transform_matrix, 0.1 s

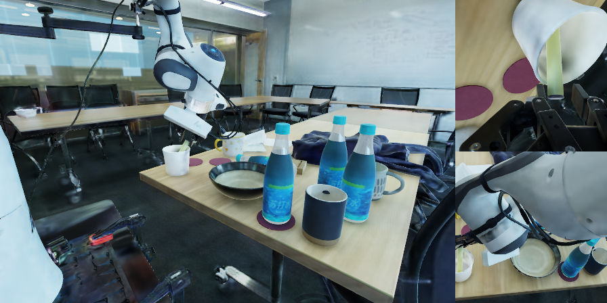R 484 345 110, 6 58 -81, -61 66 43, 37. Camera 91 -380 325, 60 74 -30, 78 -62 0
matrix: -0.788 -0.613 0.056 0.484 -0.473 0.661 0.583 0.345 -0.394 0.433 -0.811 0.110; gripper: 0.037

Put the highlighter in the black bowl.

matrix: -0.788 -0.613 0.056 0.485 -0.473 0.662 0.581 0.343 -0.393 0.431 -0.812 0.110; gripper: 0.036
